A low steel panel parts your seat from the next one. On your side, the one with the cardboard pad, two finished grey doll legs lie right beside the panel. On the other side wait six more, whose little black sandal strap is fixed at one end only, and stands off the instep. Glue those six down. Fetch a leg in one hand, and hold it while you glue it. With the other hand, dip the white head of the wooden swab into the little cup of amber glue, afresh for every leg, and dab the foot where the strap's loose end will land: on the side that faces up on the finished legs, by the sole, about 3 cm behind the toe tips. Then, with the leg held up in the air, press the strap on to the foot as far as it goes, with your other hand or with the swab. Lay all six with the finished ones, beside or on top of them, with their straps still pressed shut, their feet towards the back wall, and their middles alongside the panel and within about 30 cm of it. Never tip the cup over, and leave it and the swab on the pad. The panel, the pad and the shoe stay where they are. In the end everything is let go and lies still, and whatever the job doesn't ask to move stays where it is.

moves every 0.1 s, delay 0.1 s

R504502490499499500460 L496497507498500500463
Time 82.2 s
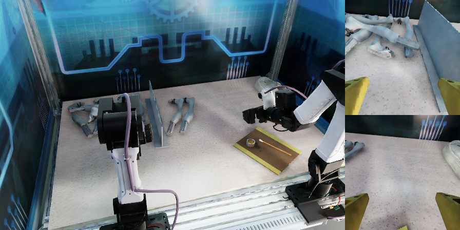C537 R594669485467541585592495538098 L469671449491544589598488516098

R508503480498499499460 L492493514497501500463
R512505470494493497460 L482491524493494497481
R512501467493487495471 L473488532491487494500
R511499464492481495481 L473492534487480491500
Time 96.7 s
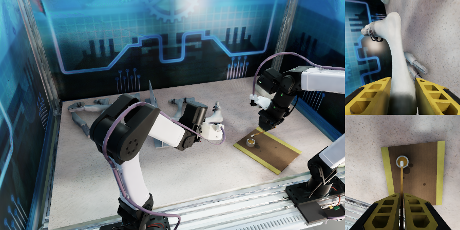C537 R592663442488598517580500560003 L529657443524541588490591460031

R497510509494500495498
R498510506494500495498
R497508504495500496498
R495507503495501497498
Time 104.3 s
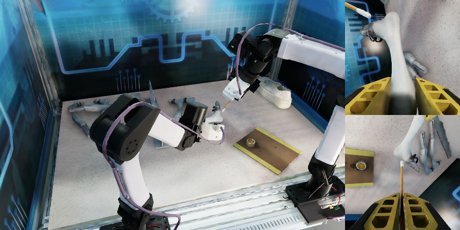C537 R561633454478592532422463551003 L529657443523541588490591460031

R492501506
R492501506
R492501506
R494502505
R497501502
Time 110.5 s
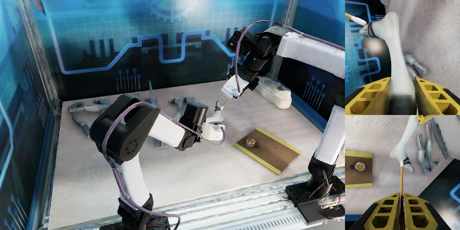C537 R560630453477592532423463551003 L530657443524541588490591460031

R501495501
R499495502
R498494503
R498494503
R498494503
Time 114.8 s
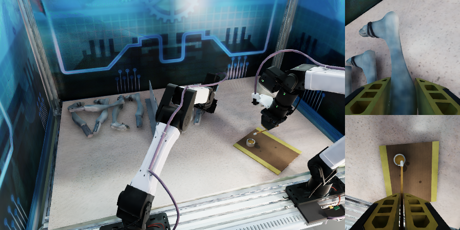C537 R593660441489597521579496561003 L545682506506569572593522471031

R493505498498502504498 L498522497496499502490
R494505498498502504498 L498521497496499502490
R495505498498502503498 L497519497497500502490
R497505498 L498512498
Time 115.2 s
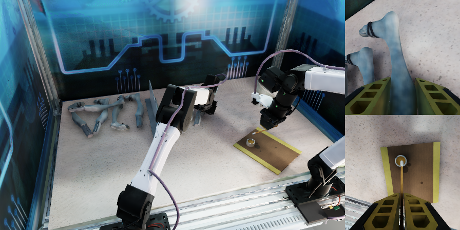C537 R592660441487597520580498560003 L545685505505571570593522471031

R498503499 L499504499
R499502500
hold
hold
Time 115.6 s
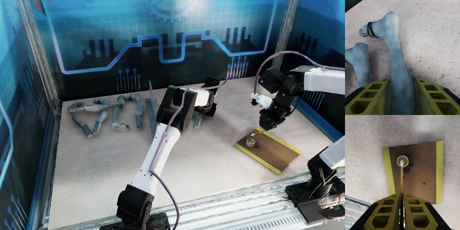C537 R592661441486597519581500559003 L545687505505572570593522471031

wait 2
L499501500500500501514
L499501500500500501512
L499501500499500501511
hold
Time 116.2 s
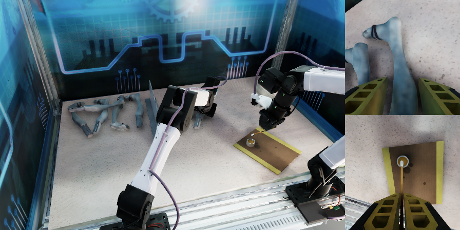C537 R592661441486597519581500559003 L545687505505572570593522471042

hold
hold
L503476501503500498500
L506450502507501496500
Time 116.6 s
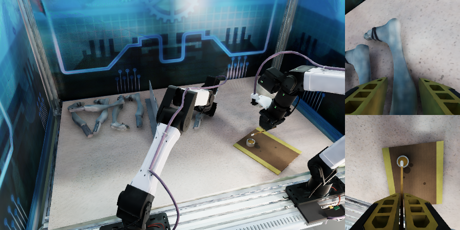C537 R592661441486597519581500559003 L545686505505571570593522471042

L510429502511501494500
L512408502514502492500
L505391503516501491500
L498387502515500491500
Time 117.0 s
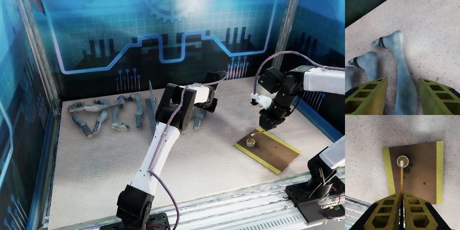C537 R592661441486597519581500559003 L545677506507568573594521472042

L475402499507497493500
L455419498500494494500
L433438498494491495500
L419450497490488495500
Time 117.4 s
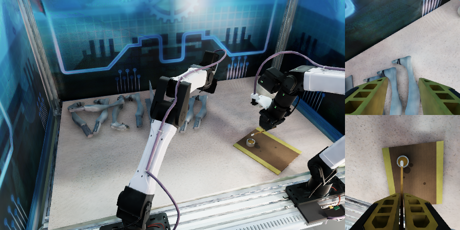C537 R592661441486597519581500559003 L540653508507562578595519477042

L416458494490488494500
L422461490492489493500
L427473485493491493500
L428478483494492494500
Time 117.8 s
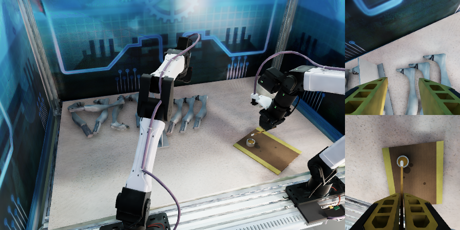C537 R592661441486597519581500559003 L512646510495569572598517490042

L428474487500492494500
L427473490504493494500
L429478492509494493500
L432479496514495492500
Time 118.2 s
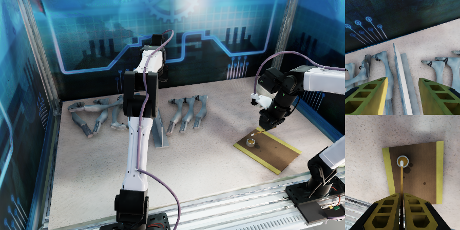C537 R592661441486597519581500559003 L485646507488574566599513503042

L451484499519498491500
L469485503524500489500
L489489503525503490500
L499488504525504491500
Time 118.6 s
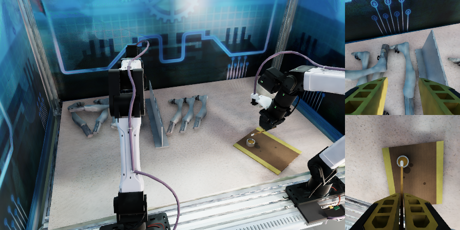C537 R592661441486597519581500559003 L466655502487572568599507512042

L505496507522504492500
L504504508518503493500
L502510509513502494500
L503519509508502495500
